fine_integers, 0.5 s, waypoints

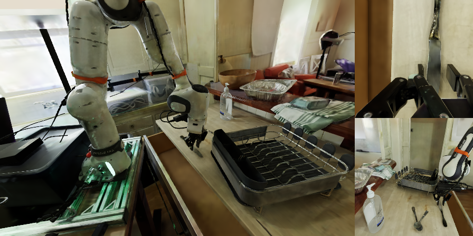R 393 82 24, -9 20 -97, 92 39 0, 37. Camera 286 -556 514, 5 90 -43, 99 -10 -11
39268,8210,2444,-16345,-24530,-1811,3745

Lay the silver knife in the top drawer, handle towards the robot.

34199,21450,5738,-18725,-27965,2548,3774
